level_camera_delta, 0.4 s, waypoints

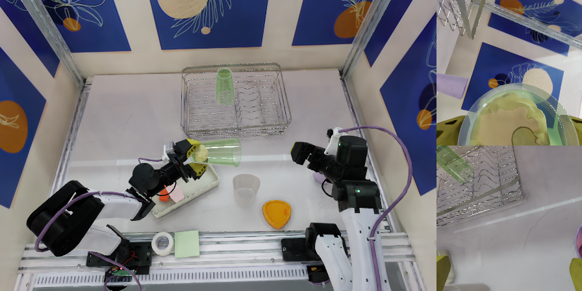R 259 745 409, -18 61 77, 92 38 -8, 92. L -66 764 422, 81 -8 58, -27 -93 25, 66. Camera 968, -2 86 50, 100 2 0

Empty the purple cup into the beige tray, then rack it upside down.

R574563461486518460501 L494524478495508505460
